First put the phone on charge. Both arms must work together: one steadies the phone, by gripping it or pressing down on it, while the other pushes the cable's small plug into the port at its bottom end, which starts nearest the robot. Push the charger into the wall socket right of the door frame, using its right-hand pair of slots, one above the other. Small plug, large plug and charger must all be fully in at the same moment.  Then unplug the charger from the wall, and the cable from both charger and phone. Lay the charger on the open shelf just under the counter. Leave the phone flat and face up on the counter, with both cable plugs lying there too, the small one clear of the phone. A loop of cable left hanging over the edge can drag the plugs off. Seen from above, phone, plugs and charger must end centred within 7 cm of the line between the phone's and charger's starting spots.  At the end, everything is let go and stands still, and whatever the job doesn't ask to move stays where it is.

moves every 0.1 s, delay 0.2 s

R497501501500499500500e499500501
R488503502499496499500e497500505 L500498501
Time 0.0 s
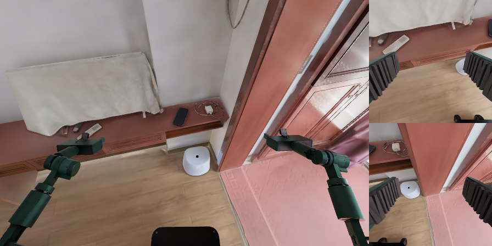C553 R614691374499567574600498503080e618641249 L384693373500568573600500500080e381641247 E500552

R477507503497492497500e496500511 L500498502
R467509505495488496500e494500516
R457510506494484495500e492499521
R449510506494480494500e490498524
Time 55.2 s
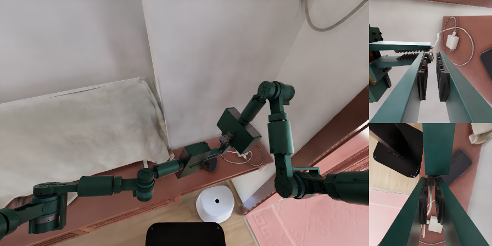C553 R538664336470594484454500589010e573625289 L533663335582535544468594485022e401632287 E500552

L497499499
L496499499
L496499499
L497500500
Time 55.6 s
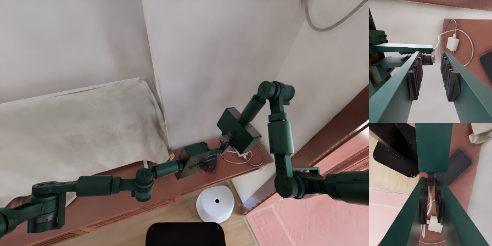C553 R538664336470594484454500589010e573625289 L532661333583535543469594485022e400632287 E500552

L498500499
L497500499
L496499499
L496499499
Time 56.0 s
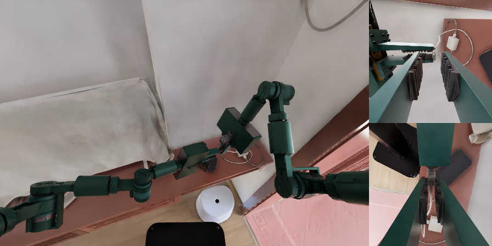C553 R538664336470594484454500589010e573625289 L531660333583534543469594485022e399632287 E500552

L497500499
L498500500
L499500500481492490500
L499500500462484481500
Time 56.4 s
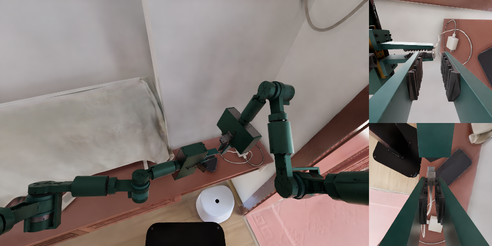C553 R538664336470594484454500589010e573625289 L530660332583535543469594485022e398633285 E500552

L500501499457482478500
L500502500457482478500
L500501499457483478500
L500501499457483478500
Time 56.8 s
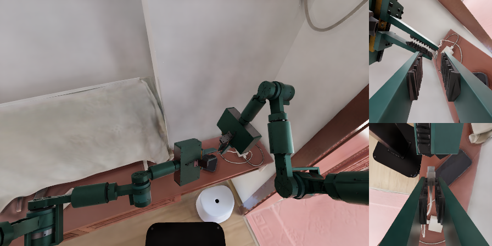C553 R538664336470594484454500589010e573625289 L530660332583534544507571430022e401637275 E500552

L500501499457482478500
L500501499457482478500
L501501498476491487500
L501501499495498497500
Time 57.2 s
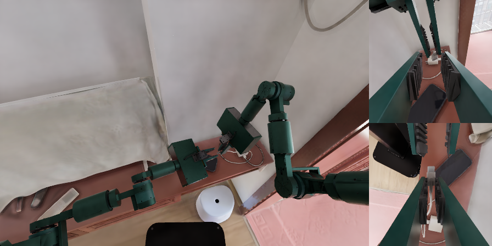C553 R538664336470594484454500589010e573625289 L530660332583535544544507411022e406640264 E500552

hold
hold
hold
hold
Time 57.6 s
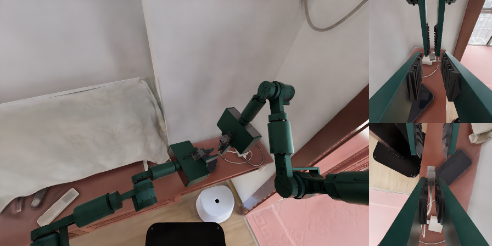C553 R538664336470594484454500589010e573625289 L530660332583534543546501411022e408640261 E500552

L500503500499500501500e500500503
L501510500497499502500e501499505
L501519500494498504500e503498506
L500528501493496506500e506498507
L499533503492494506500e507497509
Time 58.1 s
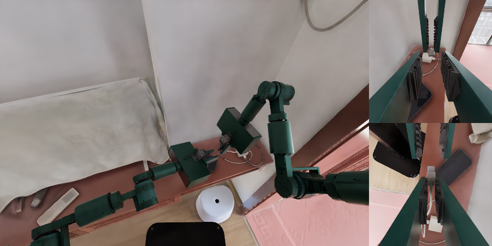C553 R538664336470594484454500589010e573625289 L530666332580541543548497412022e409639263 E500552

L496536505492493508500e508496511
L492538508493492509500e509495511
L489536512494490508500e509495512
L486534516495488508500e510494512
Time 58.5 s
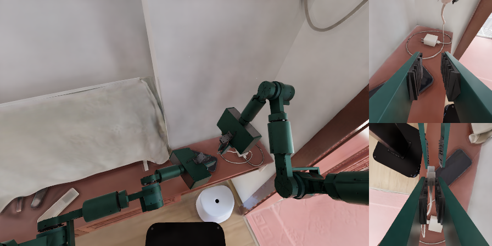C553 R538664336470594484454500589010e573625289 L527683334569555546559493420022e412638268 E500552

L484529519497488508500e510494512
L482523522498487507500e509494511
L481518523500487505500e508494510
L483513521502489504500e506495509
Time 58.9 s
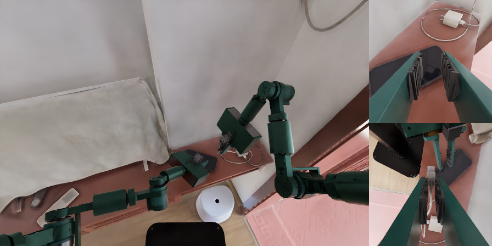C553 R538664336470594484454500589010e573625289 L520694342555564554573495432022e415635272 E500552

L485509518502491503500e505496507
L488505515501493501500e504497505
L493502509501496501500e502499503
L498500503e502499501
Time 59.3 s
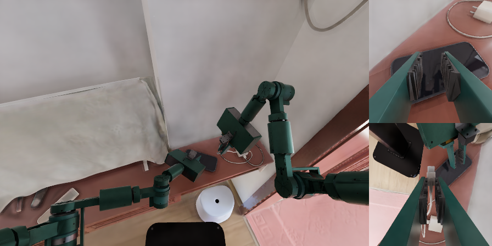C553 R538664336470594484454500589010e573625289 L514698350544565562582500443022e418634275 E500552

hold
hold
hold
hold
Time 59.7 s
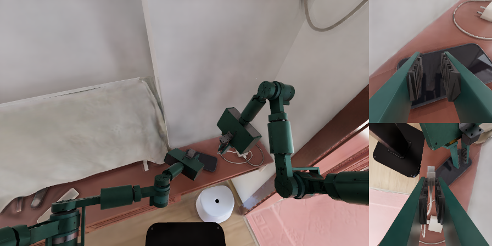C553 R538664336470594484454500589010e573626288 L513698350542565563583501444022e418633275 E500552

R501502501499501499491e500500501
R503509501499505497491e502502499
R505517502499509495491e505506495
R507524503499513493491e507507493
R510529503499516491491e509509492
R512534502499518490491e511510490
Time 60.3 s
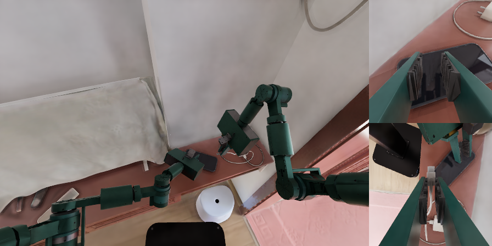C553 R540670337474596486466504594010e575627287 L513698350542565563583501444022e418633275 E500552

R513537501500519490491e512511489
R514537500500520490491e512511488
R515538499501519491491e512510488
R515536498502518491491e513510487
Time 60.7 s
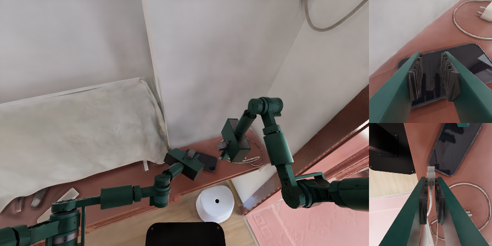C553 R545685337486599492497508600010e580631282 L513698350542565563583501444022e418633275 E500552

R515533496502517492491e512509488
R513529496503514494491e511508489
R511524497503512495491e509506491
R508518497502509496491e506504494
